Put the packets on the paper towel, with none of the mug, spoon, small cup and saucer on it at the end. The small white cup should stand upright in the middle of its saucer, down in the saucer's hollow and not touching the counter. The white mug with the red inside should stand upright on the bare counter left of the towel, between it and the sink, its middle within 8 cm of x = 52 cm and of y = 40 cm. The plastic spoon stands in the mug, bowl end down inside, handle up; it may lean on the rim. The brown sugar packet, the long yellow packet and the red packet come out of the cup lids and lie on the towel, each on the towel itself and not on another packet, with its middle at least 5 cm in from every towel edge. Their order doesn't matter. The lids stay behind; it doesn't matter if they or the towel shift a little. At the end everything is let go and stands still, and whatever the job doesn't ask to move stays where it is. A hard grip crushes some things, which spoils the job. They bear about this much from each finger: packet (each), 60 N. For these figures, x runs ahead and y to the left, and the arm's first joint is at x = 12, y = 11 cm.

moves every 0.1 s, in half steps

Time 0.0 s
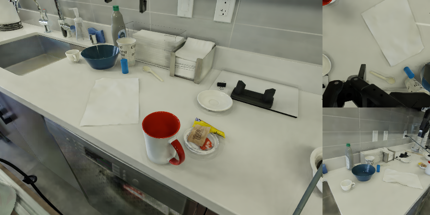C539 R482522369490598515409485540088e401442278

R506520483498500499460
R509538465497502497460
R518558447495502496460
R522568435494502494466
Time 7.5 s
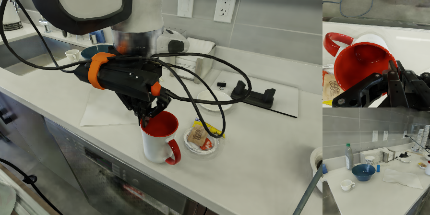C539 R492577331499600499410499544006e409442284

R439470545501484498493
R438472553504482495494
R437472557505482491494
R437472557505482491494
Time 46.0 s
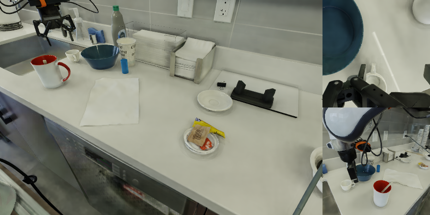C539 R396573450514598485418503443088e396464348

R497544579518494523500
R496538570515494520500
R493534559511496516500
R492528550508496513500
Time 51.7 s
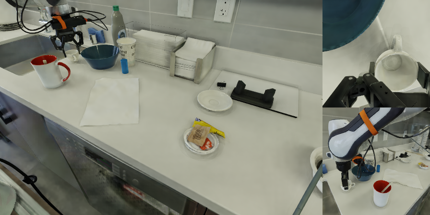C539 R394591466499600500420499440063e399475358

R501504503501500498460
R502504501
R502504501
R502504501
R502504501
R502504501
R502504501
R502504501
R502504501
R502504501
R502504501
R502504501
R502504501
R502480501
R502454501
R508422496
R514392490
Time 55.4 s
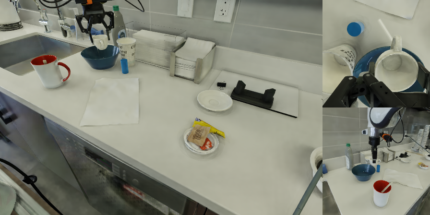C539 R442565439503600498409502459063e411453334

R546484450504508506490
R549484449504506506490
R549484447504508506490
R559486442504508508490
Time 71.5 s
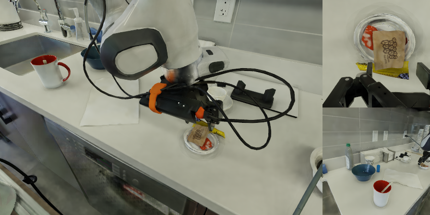C539 R531589341532594508424520562070e433451314

R515512499
R515512499
R511510499
R506506500
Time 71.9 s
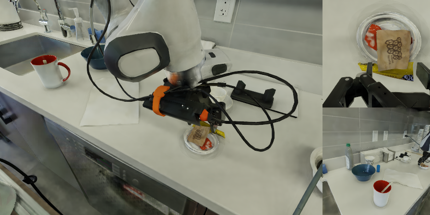C539 R532591341532594508423521561070e435452316

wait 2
R497496501
R498496499
R496496499
R496496499
R496496499
R496496499
R496496499
R496496499
R496496499
R496496499
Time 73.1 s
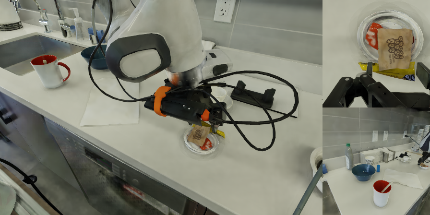C539 R533591341533594508423522560070e435452316

R496498499
R494500498
R494500498
R496500499
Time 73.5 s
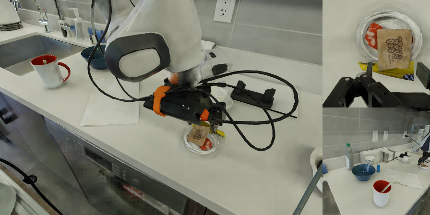C539 R533591341533594508423521561070e435452316

hold
hold
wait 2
R499502502498500499464
R499502502498500499464
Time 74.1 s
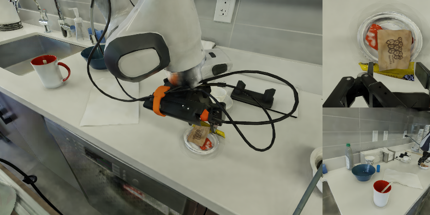C539 R532591341533594508423521561067e435452316

R499502502500500500467
R499502502500500500476
R500502500500500500485
R502502501500500500488
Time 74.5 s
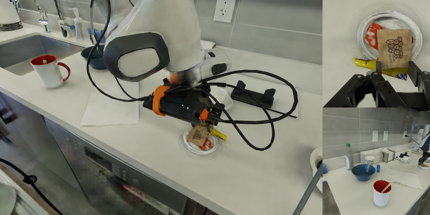C539 R532591341533594508423522560046e435452316

R502502501500500500488
R502502501500500500488
hold
hold
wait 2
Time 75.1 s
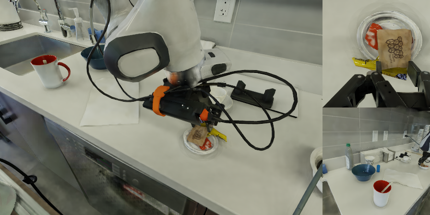C539 R532591341533594508423522560045e435452316

hold
hold
hold
hold
R496480505
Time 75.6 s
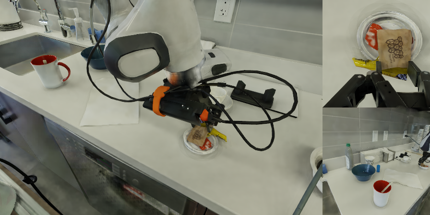C539 R532591341533594508423522560045e434451316

R491462509
R463456523501512504490
R431458536503524511490
R430470532504522512490
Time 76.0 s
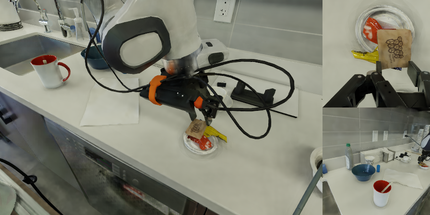C539 R530586344533594505427522564045e430450316

R417486533506524515490
R410500529505528516490
R409506527504530518490
R403506533504532518490
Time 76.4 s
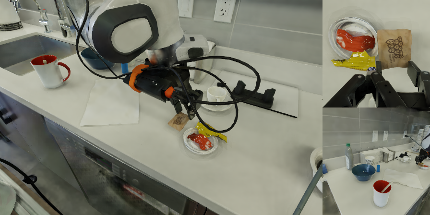C539 R519586350528596503435517574045e424447314

R399506536504532518490
R404504533504532518490
R403504533504532518490
R401504532504534518490
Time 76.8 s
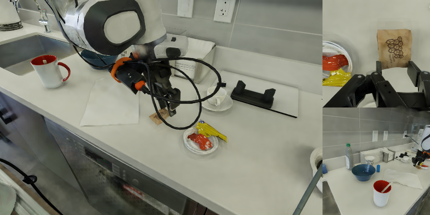C539 R507588356522597500447512584045e421446312

R406504530504532518490
R403504531504532520490
R403506533504532520490
R404504533504532520490
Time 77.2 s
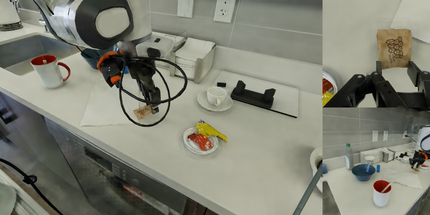C539 R495589361516599499460507592045e419445310

R401506537504532520490
R399506538504534520490
R401506537504532520490
R424504525503524516490
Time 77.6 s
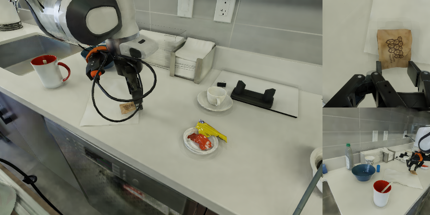C539 R483591367510600499474503597045e418445309

R434506520503522516490
R440510516501522515490
R442510516501520515490
R444512515501518515490
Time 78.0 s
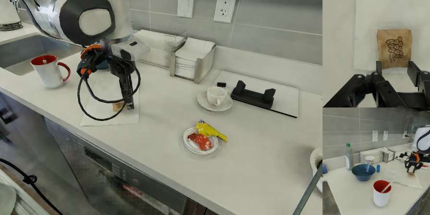C539 R477592370505600500483501599045e417444310

R454510512500514513490
R464514507499510510490
R472518503497506508490
R476522503496504507490
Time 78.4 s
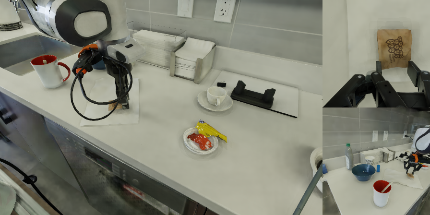C539 R473593371502600501488499599045e416445311

R478524501496502505490
R482526503
R486522504
R490516505
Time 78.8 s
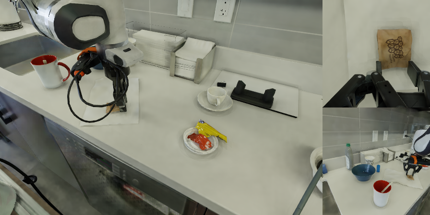C539 R471596371501600499490501599045e416445314

R494510504
R496506505501496503514
R496504505501496503514
R496504507501496503514
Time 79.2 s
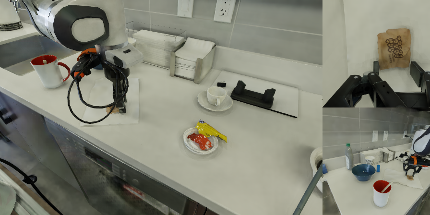C539 R471596371500600500489500599056e416446315

R498504506500498500507
R501504504
hold
R504500499
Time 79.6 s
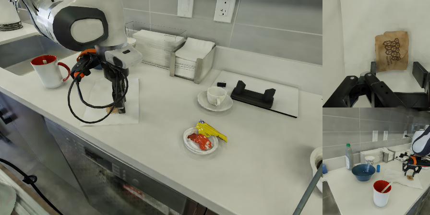C539 R470597372500600500488501599060e415446316

R504500499
hold
hold
hold
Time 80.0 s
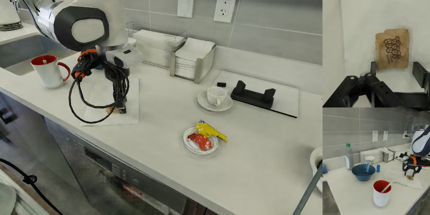C539 R471597372501600499489501599060e415446316

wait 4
R504476495
R509452492
R530438480503508499500
R542432470506516500500
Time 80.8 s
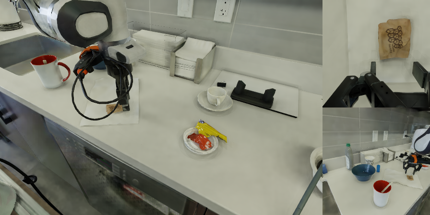C539 R475593371504600500488501599060e416445312

R544436464506520500500
R553450454506522500500
R561462451506522500500
R566472446504522499500
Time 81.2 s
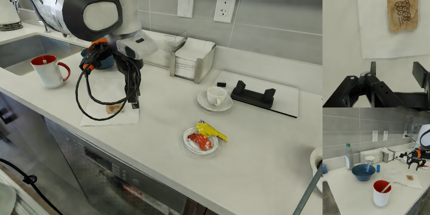C539 R485587365505600504498496600060e419444303

R550480458503516499500
R554484459503516497500
R560486459504516495500
R574486455504520493500
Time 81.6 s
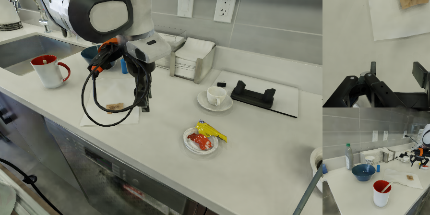C539 R494585359508600505508494600060e420444301

R561490463504516495500
R565494463504516495500
R572498461504516493500
R583500454503518492500
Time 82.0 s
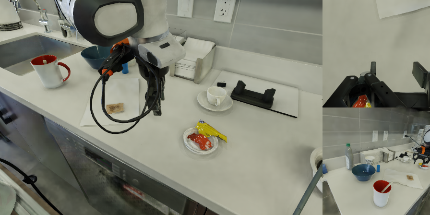C539 R503583354510599509517490598060e421444302

R568502461500514494500
R570502460500514494500
R575502460501516492500
R585502453503518492500
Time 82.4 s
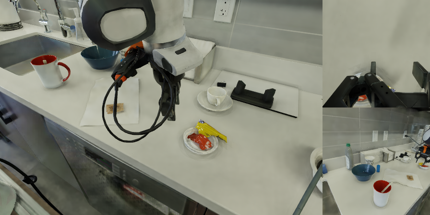C539 R513583348514598510525487596060e422445307

R566502461500512494500
R568502460500512494500
R572502461502514494500
R582504458503518492500
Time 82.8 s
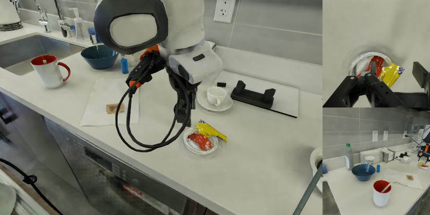C539 R524582342518598511532484593060e424447312

R566504465502514494500
R566506465501514496500
R561506470501514496500
R560506472501512496500
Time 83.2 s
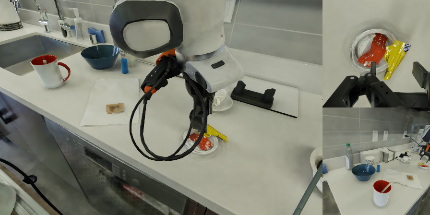C539 R533582336522597511539481590060e428449316

R556506472501510496500
R547506478501510498500
R538506481503508499500
R530506487503506499500
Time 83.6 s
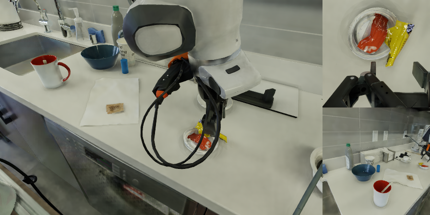C539 R540582333525596510543479588060e431451318

R525504489
R522504491502504501500
R522504491
R522504491502504501500
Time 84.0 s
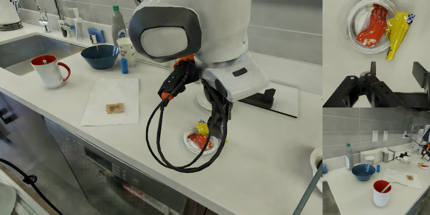C539 R543582331527596510545479587060e433452319

R518504491
R513506494
R507506498
R502506501
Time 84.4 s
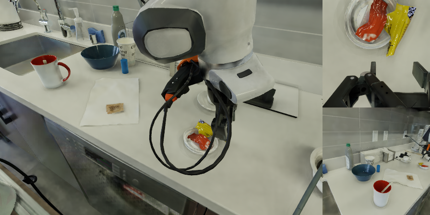C539 R545582330527596510545478586060e434453320

R502504501
R502504501
hold
hold
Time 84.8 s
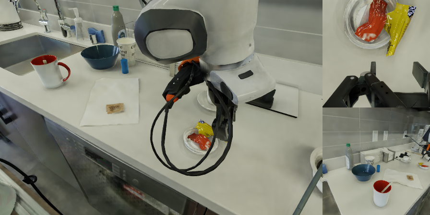C539 R545582330527596510546478586060e434453320

hold
hold
hold
hold
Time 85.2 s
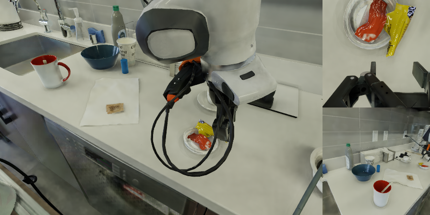C539 R545582330526596511546478586060e435453320

hold
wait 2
R504516501500504500466
R509530503497506501466
R509530503497506501469
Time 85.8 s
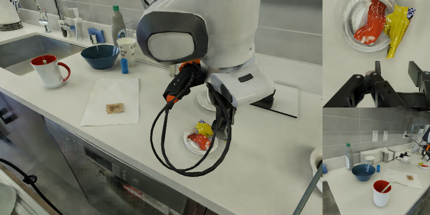C539 R545584331525596511547478585043e436454321

R512534502496504501479
R515532501496504499488
R515528501
R515522499
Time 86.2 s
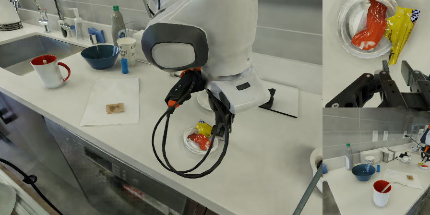C539 R546589332524597509549480585026e438457324

R514518496
R514516496
R514516496
R514516496
